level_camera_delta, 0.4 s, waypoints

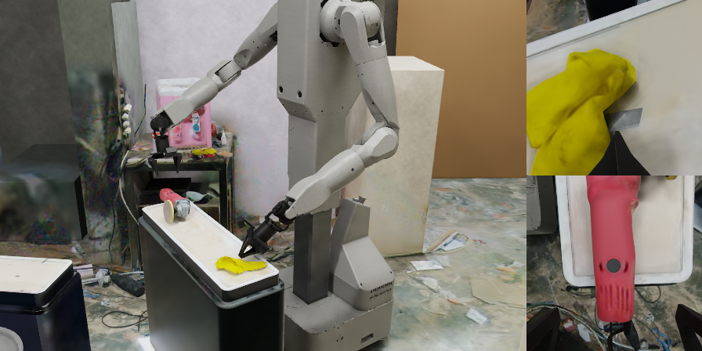R -412 731 2047, 16 95 -27, -86 0 -51, 89. L -72 850 1536, -70 71 -10, -15 0 99, 0. Base. Camera 1559, 0 34 94, 100 0 0

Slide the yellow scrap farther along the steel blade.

R500500500500500500501 L503441523500500501563 B500500500
